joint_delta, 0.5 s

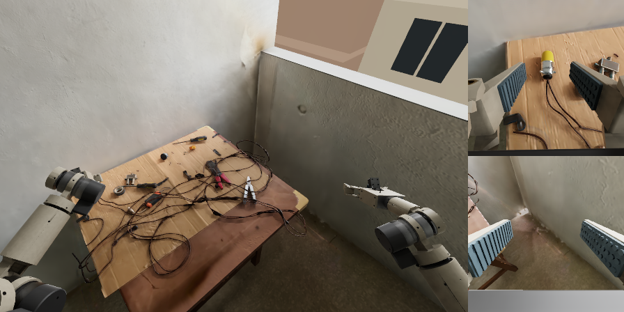R joints 118 -87 69 83 -9 -58 -153, 592 -438 137, 81 -1 -59, -3 -100 -1, 76. L joints -112 -91 103 -78 25 71 -47, 626 560 101, 56 35 -75, 53 -85 0, 51. Base. Camera 75 -2 762, 73 0 -68, 1 -100 0

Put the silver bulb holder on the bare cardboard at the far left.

L503498501491501505502501 B500500500
